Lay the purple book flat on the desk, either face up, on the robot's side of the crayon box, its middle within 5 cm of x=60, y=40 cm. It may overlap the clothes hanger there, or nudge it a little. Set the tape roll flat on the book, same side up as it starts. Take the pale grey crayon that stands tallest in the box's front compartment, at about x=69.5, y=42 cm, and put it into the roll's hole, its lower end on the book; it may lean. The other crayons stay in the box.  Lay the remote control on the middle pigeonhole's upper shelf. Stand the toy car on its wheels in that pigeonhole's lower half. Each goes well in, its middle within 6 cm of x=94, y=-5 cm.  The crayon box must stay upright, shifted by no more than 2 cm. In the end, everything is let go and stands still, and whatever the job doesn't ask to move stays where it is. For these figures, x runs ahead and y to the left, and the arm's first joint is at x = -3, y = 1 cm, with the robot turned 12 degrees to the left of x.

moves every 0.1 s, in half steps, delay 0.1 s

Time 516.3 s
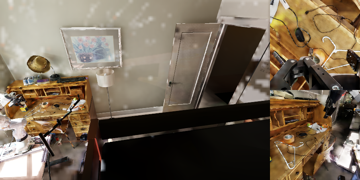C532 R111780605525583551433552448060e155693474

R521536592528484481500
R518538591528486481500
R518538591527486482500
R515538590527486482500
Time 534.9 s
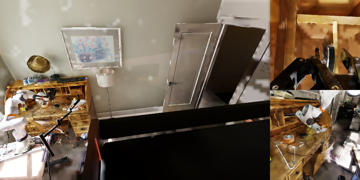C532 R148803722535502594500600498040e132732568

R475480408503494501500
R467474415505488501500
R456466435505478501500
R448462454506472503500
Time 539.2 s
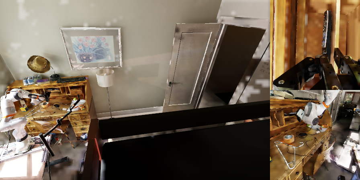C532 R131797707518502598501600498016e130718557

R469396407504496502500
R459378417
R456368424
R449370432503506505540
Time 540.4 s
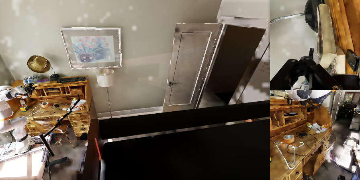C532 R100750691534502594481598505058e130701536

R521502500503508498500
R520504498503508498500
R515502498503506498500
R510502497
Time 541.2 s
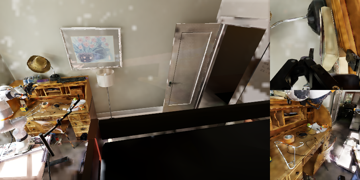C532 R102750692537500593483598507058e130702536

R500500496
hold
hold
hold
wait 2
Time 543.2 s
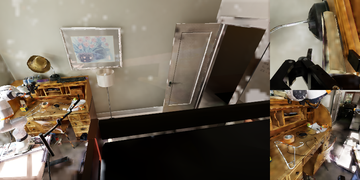C532 R109750701539499592483598508064e128705542

R495508547
R495508544
R494508542
R497508543
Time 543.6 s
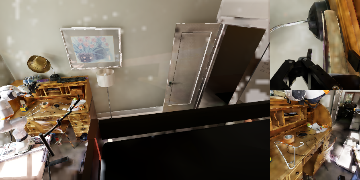C532 R110750704538499592482598509064e128707544

R497510543
R497510543
R496512537
R493510532
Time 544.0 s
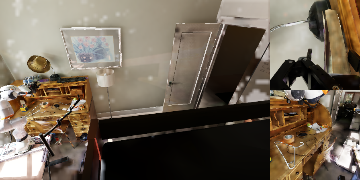C532 R111750707538498592482598509064e128708546

R491510528
R491510524
R491510524
R492512523496496500500
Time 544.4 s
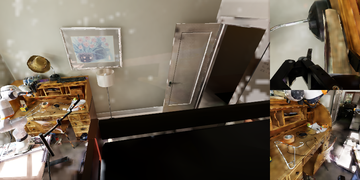C532 R110750708538499593482598509064e127709547

R494510522496498500460
R496506516497498499460
R496502509499500498460
R498500504499500498460
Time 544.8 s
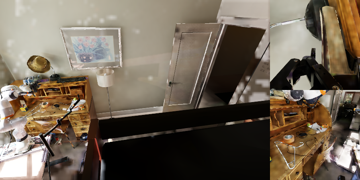C532 R110752710537500593482598507044e127711548

R497498499499500498460
R501496497500500500464
R501492497500500500465
R501492497500500500465
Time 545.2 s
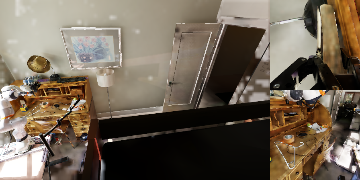C532 R109752711537500593482598507035e127711549

R501492497500500500465
R501492497
R502494496
R501496495
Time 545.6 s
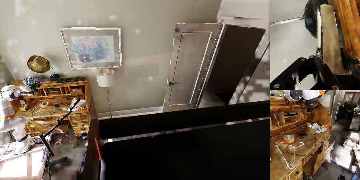C532 R109752711537500593482598507035e127711549

R501496495
R501496495
R501498495
R502500496
R502502496
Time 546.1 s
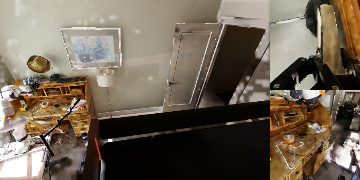C532 R109751711537500593482598507035e127711549

R502504496
R502504496
R501504495
R502502496
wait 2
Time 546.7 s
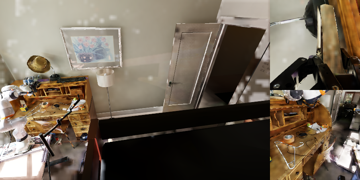C532 R110751710537501593482598506035e127711549

hold
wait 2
R502472492497500495490
R507444484492500491490
R512426465490500487490
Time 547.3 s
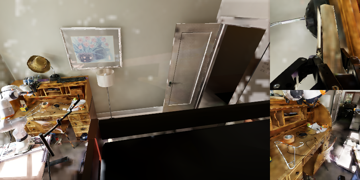C532 R110749710537501593484599505035e128709547

R517420449488498486490
R520442426490496490490
R520464410491496492490
R518484407493496492490
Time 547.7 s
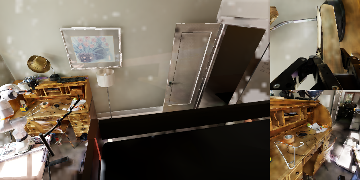C532 R112738703536503593490599501035e133703540

R515494401495496491490
R517494398498496492490
R522492395500498493490
R521490416501500495490
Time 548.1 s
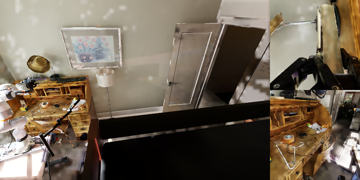C532 R114738690534506594492600496035e139696529

R522488414503500494490
R521486412503498494490
R520486403504498491490
R518484423503498494490
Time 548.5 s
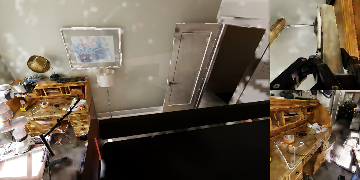C532 R116738677532507594493600494035e146692520

R514488420503498494490
R509492416505498493490
R506496418506498494490
R495504415506496494490
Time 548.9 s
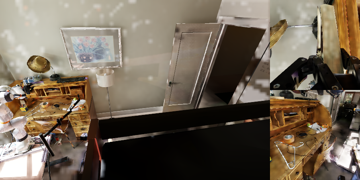C532 R116739665530508595495600493035e153690511

R488510415506496494490
R487510429506496494490
R476516435507496496490
R469522442508494498490
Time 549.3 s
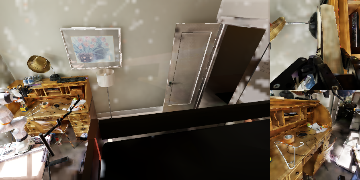C532 R113744653528509596498600491035e157689504

R466524448509494499490
R458530455510494501490
R451534463509496504490
R444538467509494504490
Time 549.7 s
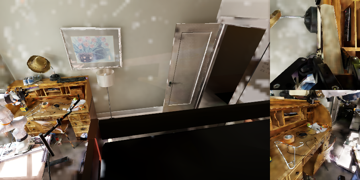C532 R106751644524509597500600491035e158689502

R458524483509496504490
R455530487509498504490
R451534487510498506490
R440544484510496506490
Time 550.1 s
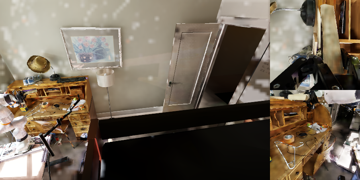C532 R099757639520509598501600491035e156689503

R448536491508498507490
R447540492507498505490
R446542490507498505490
R438548485508498507490
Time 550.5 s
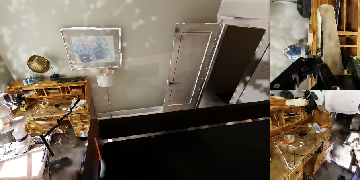C532 R090765634516508598502600491035e151689505

R450538490508500507490
R447542489507500508490
R445546488507498508490
R437550483507498508490
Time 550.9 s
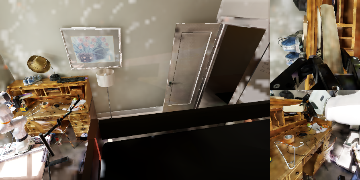C532 R083772630513508599502600492035e147690508

R448540491507500508490
R446542490507500508490
R441546490507500508490
R432552486507498508490
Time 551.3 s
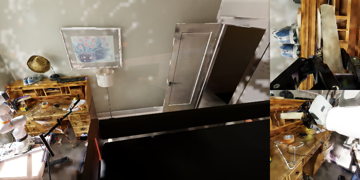C532 R076779625510508599503600492035e141691511

R441540495507500508490
R440546496507498508490
R439552498507496508490
R434560494508494509490
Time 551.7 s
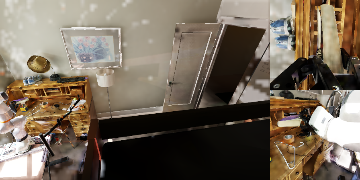C532 R069787620506508600503600492035e134693513

R444546500508496509490
R441552502509494508490
R439558503509490508490
R434568501511486507490
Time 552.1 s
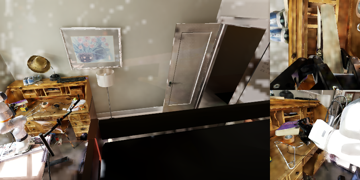C532 R063796616502508600503600492035e127696517

R444552507509490508490
R445558509509488508490
R443564510512484509490
R438574508512482509490
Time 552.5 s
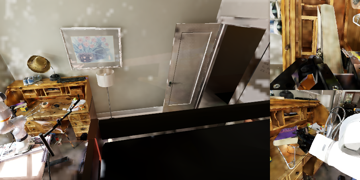C532 R057805614496507600503600493034e120700520

R449560508512486509490
R448566509510484510490
R448572509510480510490
R446582510513478511490
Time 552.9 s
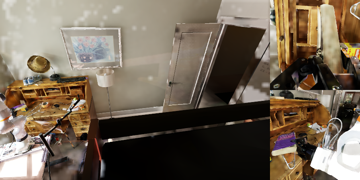C532 R052815613487505599503600495034e112705524

R455568514510482510490
R454574513510482510490e435572544
R451578512510480510490e435578544
R449586511510476510490
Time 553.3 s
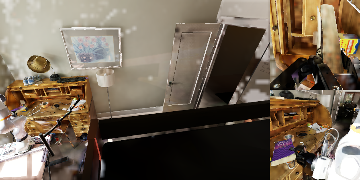C532 R048825612478502597503600499034e105712528

R460574514509482511490
R462580515509482511490
R462584518509482511490
R461588516509480511490
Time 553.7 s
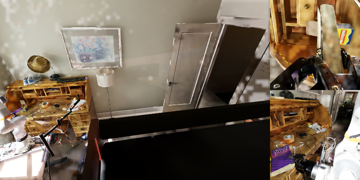C532 R043836610468500595503600501034e098721532

R465598520508484509490
R470604524508486509490
R476580523506490510490
R480576525506492510490
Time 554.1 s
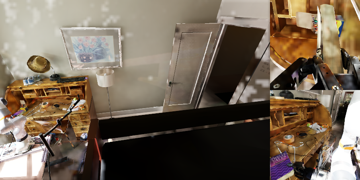C532 R040849611463499593502600502034e093732536

R484572525506494510490
R486564524505494509490
R490558522505496509490
R490542519505496509490
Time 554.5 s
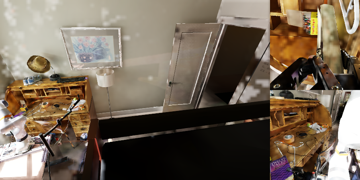C532 R039858612462499592502600502034e089740538

R492526518506496510490
R493514516506496510517
R493510516505496509517
R495508515505496509517
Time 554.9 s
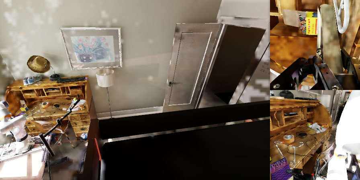C532 R039860612462498593501600503044e088744539

R496508514504496507512
R497512511503496505500
R499514505
R503512477
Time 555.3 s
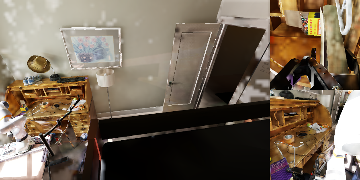C532 R039860614461495592498600505052e087745539

R508506449
R512500429
R519496417
R528490417
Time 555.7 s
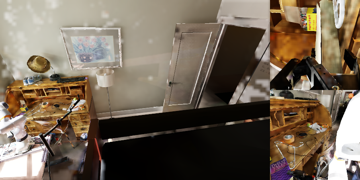C532 R038862607458494591497600506052e086747537

R530486420497508499500
R525478435497516499500
R517468446497524499500
R504458467497534499500
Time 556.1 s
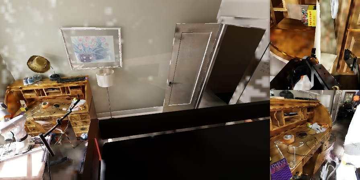C532 R040862597462493592496600506052e084746533

R494450485498542497500
R485452506499542494500
R485460522496538493500
R491474537495530491500
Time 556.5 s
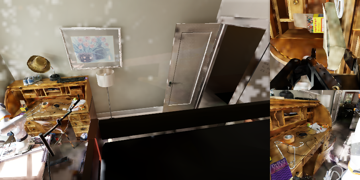C532 R037856596478492597495600508052e084745532

R499488547493526492500
R504498551491522492500
R506506547491520492500
R507508540491518492500
